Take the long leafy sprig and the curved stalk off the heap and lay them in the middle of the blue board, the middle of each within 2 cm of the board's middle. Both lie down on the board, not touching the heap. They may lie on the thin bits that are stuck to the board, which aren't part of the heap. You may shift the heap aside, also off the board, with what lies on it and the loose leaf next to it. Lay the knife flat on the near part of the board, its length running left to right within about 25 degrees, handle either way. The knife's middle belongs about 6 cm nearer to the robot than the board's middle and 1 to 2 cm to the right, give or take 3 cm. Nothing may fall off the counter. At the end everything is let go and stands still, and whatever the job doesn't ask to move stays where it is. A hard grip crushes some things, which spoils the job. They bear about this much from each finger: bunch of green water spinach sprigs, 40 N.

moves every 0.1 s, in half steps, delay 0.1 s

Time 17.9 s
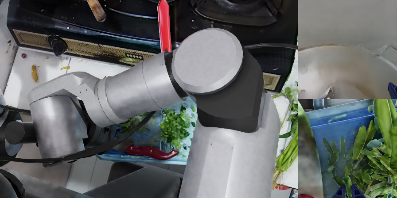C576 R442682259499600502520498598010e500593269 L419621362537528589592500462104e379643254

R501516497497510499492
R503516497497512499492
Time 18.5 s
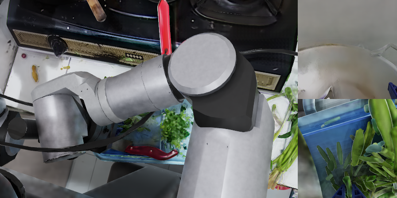C576 R442685259500600501528499596009e499596268 L419621362537528589592500462104e379643254

R504502499
R504502499
R504502499
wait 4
R500500500500500500514
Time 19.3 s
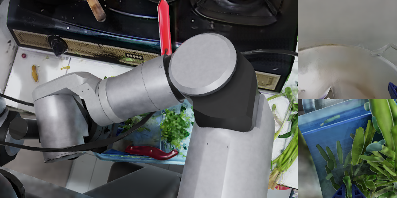C576 R442685259500600501528499596009e499596268 L419621362537528589592500462104e379643254

R500500500500500500510
R500500500500500500506
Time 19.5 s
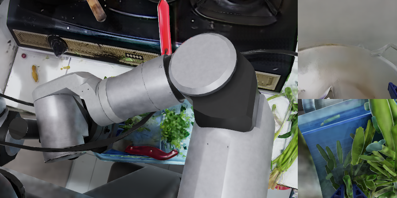C576 R442685259500600501528499596015e499596268 L419621362537528589592500462104e379643254

hold
hold
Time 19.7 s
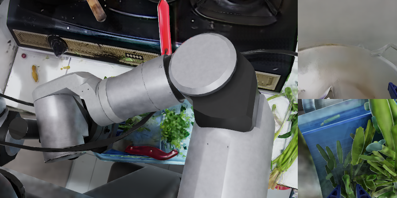C576 R442685259500600501528499596019e499596268 L419621362537528589592500462104e379643254

hold
R500488500
R501474502
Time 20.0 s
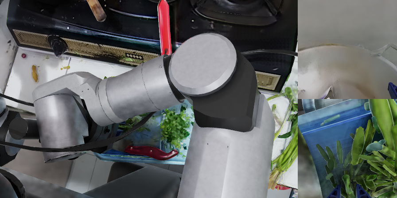C576 R442685259501600501528499596019e499596268 L419621362537528589592500462104e379643254

R508480520500488500488
R517494535500478500488
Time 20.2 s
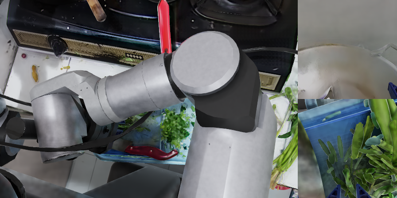C576 R443683259501600501526499597015e500594268 L419621362537528589592500462104e379643254

R515498527500486500500
R512506517500484500500
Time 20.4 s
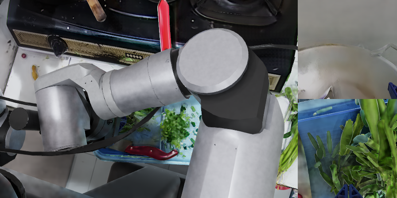C576 R445682263501600501518499598004e501593268 L419621362537528589592500462104e379643254

R511512515500478500500
R511510515500484500500
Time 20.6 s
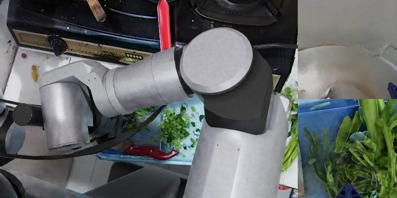C576 R446683264501600500511500599003e503592268 L419621362537528589592500462104e379643254

R503504516501494502500
R501502516
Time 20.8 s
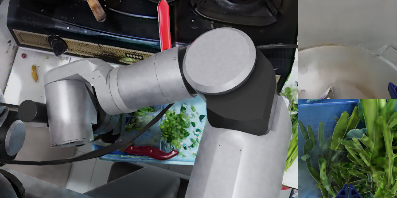C576 R447684265500600500506500600003e503592268 L419621362537528589592500462104e379643254

R499500517
R499498517
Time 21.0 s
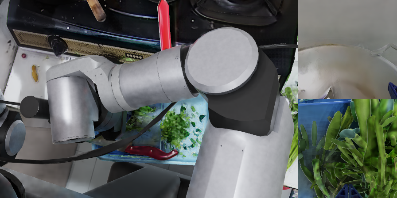C576 R447684267500600501506499600003e504592268 L419621362537528589592500462104e379643254

R497498518
R496498516
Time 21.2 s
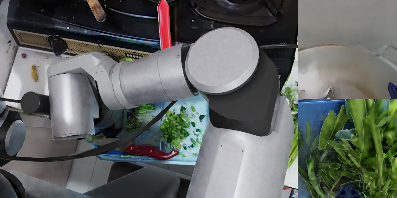C576 R448684268500600501506499600003e504592268 L419621362537528589592500462104e379643254

R496498508
R497496503
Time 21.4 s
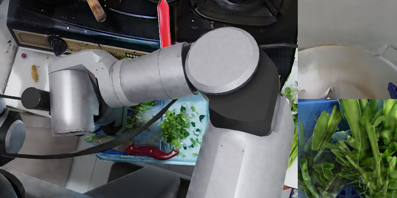C576 R448685270500600501506499600003e504592268 L419621362537528589592500462104e379643254

R496496501
R496498501
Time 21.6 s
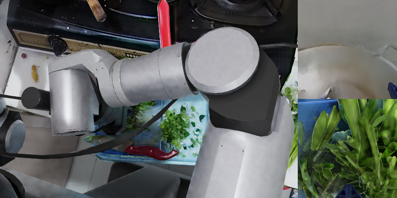C576 R448684270500600501506499600003e504592268 L419621362537528589592500462104e379643254

R496498501
R496498501
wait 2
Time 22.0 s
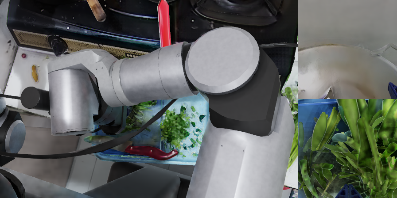C576 R447684270500600501506499600003e504592268 L419621362537528589592500462104e379643254

hold
R486468494502488508523
R474436489505476517524
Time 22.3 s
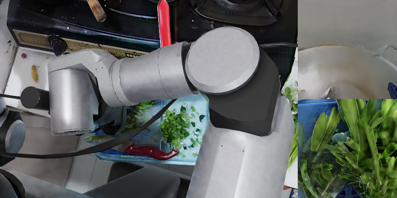C576 R447683269499600501505499600008e505591268 L419621362537528589592500462104e379643254

R460446498505470522513
R449472503505470522500
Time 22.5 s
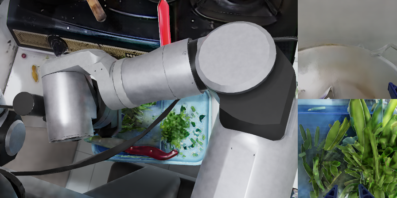C576 R443677269492600502495497600025e507588268 L419621362537528589592500462104e379643254

R442488508504472520500
R444494509503474518500
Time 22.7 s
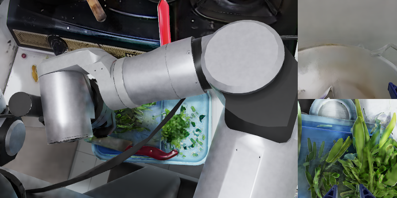C576 R437674269484599502484495599026e507587268 L419621362537528589592500462104e379643254

R464500507502484512500e499518496
R471504503502490508500e495520497
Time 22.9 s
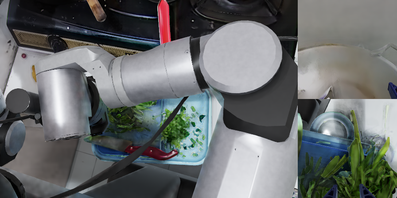C576 R432674270478597502476493597026e507588268 L419621362537528589592500462104e379643254

R466506500502492506500
R466506500500492506500
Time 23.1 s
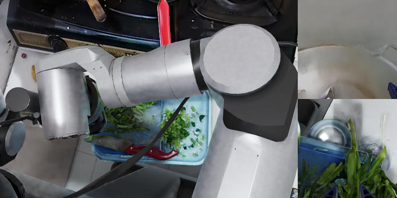C576 R429674271475597502473491596026e506590268 L419621362537528589592500462104e379643254

R476504503500494506500
R482504501501494504500
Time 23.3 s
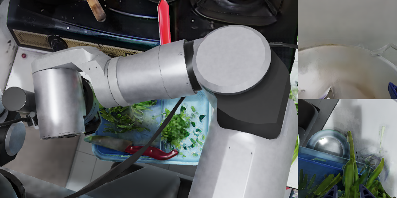C576 R426674271473596501471491595026e505591268 L419621362537528589592500462104e379643254

R483504499501494504500
R485504498
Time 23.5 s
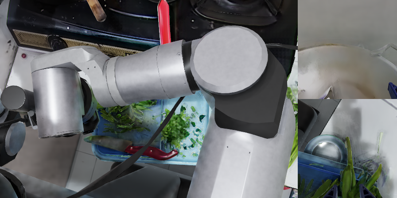C576 R424675271471596501469490594026e504591268 L419621362537528589592500462104e379643254

R487504500501496502500
R485504500
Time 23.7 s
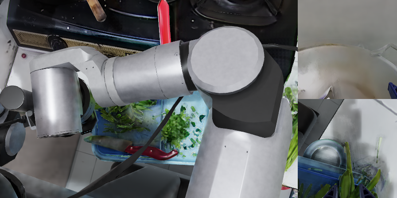C576 R422675271470596501468489594026e503592268 L419621362537528589592500462104e379643254

R488504502501496502500
R494504500
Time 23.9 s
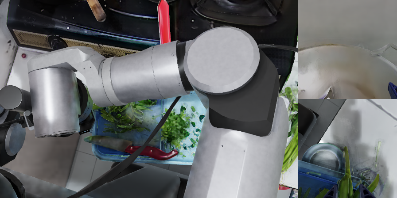C576 R421675271470595501467489594026e502592268 L419621362537528589592500462104e379643254

hold
hold
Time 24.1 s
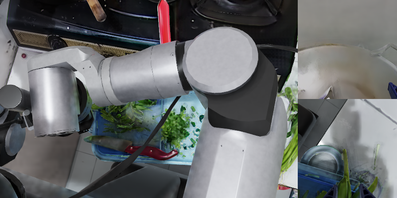C576 R420675271469595501466489593026e502592268 L419621362537528589592500462104e379643254

hold
R496518499
R494530500
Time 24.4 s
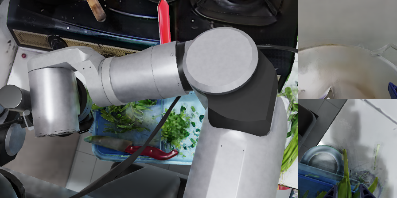C576 R420676271469595501466488593026e502593268 L419621362537528589592500462104e379643254

R497530497500498500500
R497524499
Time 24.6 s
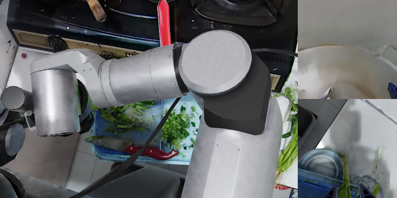C576 R419679271469595501465488593026e501594268 L419621362537528589592500462104e379643254

R497520499
R497518499499498498500
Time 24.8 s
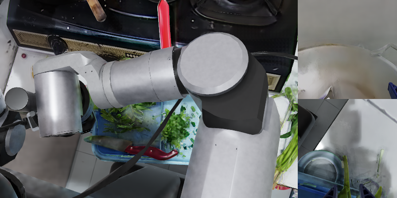C576 R418681271469595501465488593026e500596268 L419621362537528589592500462104e379643254

R497516499
R497516499
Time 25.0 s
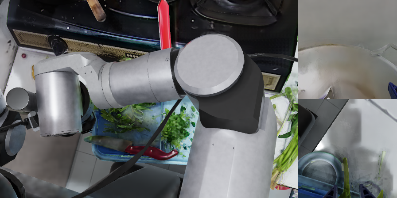C576 R418682271469595500464488593026e499597268 L419621362537528589592500462104e379643254

R500516500500498500500
R500512500
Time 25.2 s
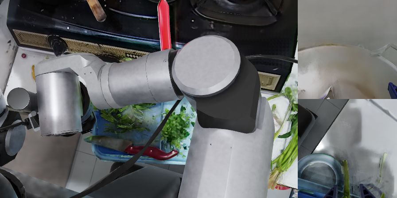C576 R418684271469595500464488593026e499597268 L419621362537528589592500462104e379643254

R502506499500500500474
R501502497500500500474
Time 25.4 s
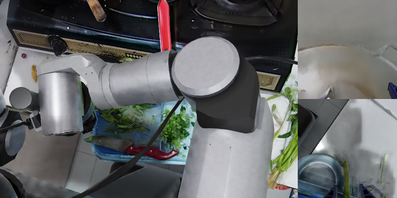C576 R418685271469595500464488592020e499598267 L419621362537528589592500462104e379643254

R501502497500500500488
R502502499500500500493
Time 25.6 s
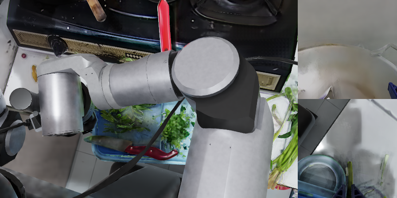C576 R417685271469595500463488592009e499598267 L419621362537528589592500462104e379643254

R502502499500500500493
R502500499500500500493
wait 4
R516474483496508495493
R533446465492516488493
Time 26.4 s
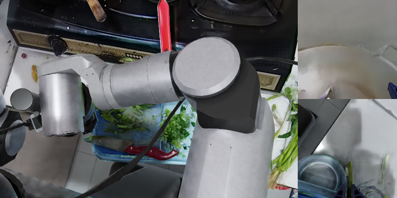C576 R419684270470595500465489593009e499597268 L419621362537528589592500462104e379643254

R539460457493514490493
R545492455494512494493
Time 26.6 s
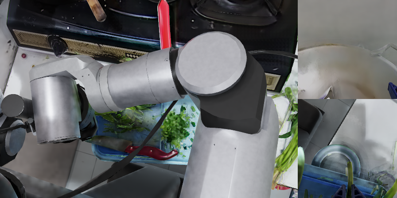C576 R423679266474597498471494595009e501595268 L419621362537528589592500462104e379643254

R549508454493512492493
R532506469496508493493
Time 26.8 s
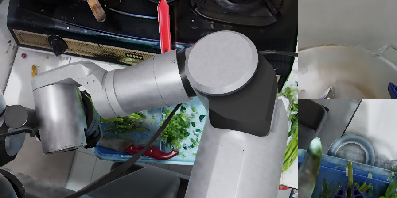C576 R428679261477597497475497597009e503594268 L419621362537528589592500462104e379643254

R516520485
R512532492499502498493
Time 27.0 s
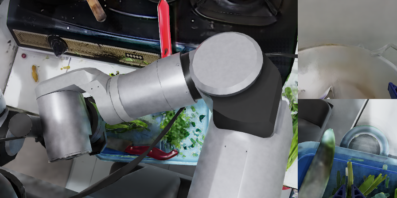C576 R430680259478598497477498597009e504595267 L419621362537528589592500462104e379643254

R514534490
R506518506499504504493e518520490
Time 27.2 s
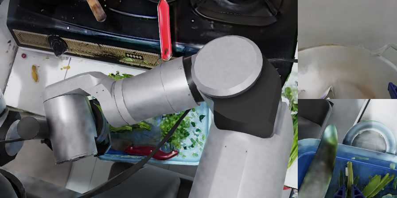C576 R432684258479598497478499598009e505597267 L419621362537528589592500462104e379643254

R501506516499504509493e526514490
R500500521500504508493
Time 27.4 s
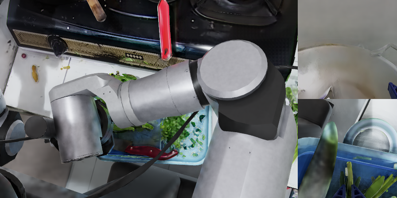C576 R432685258477597496479499598009e507599266 L419621362537528589592500462104e379643254

R500498519500502506493
R496496516500502506493
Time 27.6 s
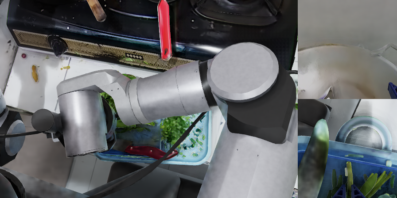C576 R432685260474597497480498598008e509599265 L419621362537528589592500462104e379643254

R496498516500504508493
R498498513500502508493
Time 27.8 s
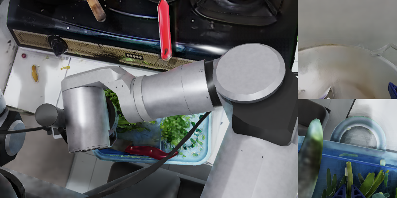C576 R432685262472596497481498598008e511599264 L419621362537528589592500462104e379643254

R498498507500504519493
R494496500502508533493
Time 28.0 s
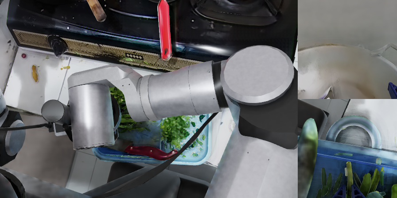C576 R432685263468595497482497598008e515600263 L419621362537528589592500462104e379643254

R501498496500506521493
R500500492
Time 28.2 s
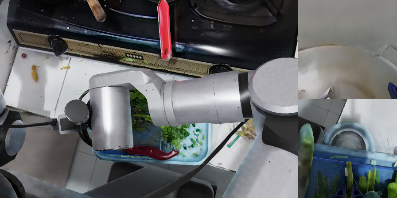C576 R432685263458591499486494599008e521601260 L419621362537528589592500462104e379643254

R497498499
hold
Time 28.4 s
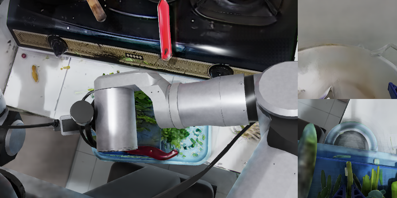C576 R432685263457590499486495599008e522602259 L419621362537528589592500462104e379643254

hold
R498498501500500500514
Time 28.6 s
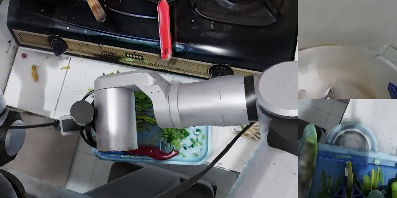C576 R432685263457590499486495599008e522602259 L419621362537528589592500462104e379643254

R498498501500500500510
R498498501500500500506
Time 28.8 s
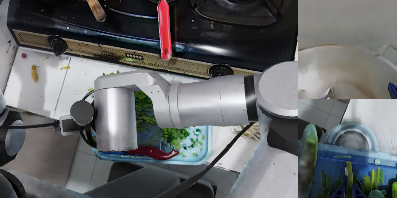C576 R432685263457590499486495599014e522602259 L419621362537528589592500462104e379643254

hold
hold
